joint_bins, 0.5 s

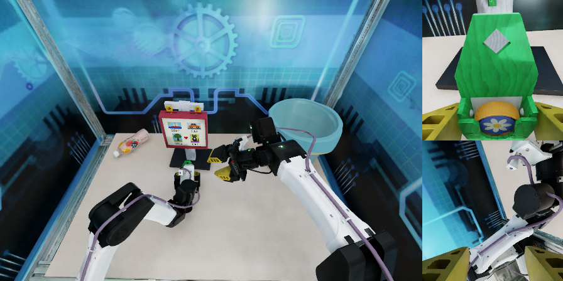R joints 18 93 91 -48 -51 60, 332 -57 302, 12 87 -48, -31 -43 -85, 46. L joints -39 130 60 51 -41 -10, 473 62 56, 97 6 -25, 5 -100 -6, 56. Camera -42 -63 807, 69 3 -72, 2 -100 -1

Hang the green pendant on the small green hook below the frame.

128 128 128 128 128 128 127 143 136 138 124 160 132 39
